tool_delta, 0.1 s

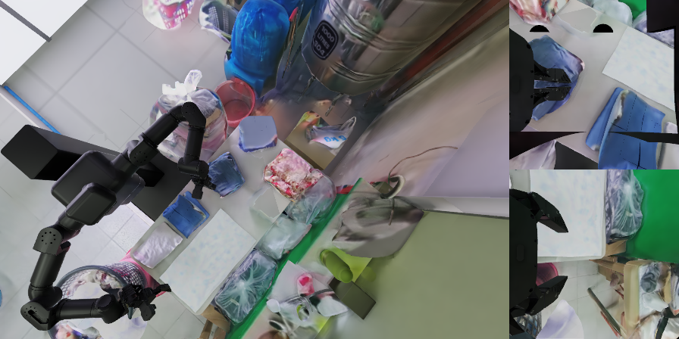R -499 1293 -588, 33 86 -39, -67 -8 -74, 107. L -256 1367 35, 21 95 -22, -95 25 20, 10. Camera 1438, 1 99 11, 100 -1 0

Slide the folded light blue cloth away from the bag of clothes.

R500500500500500500500 L537542506496505518490
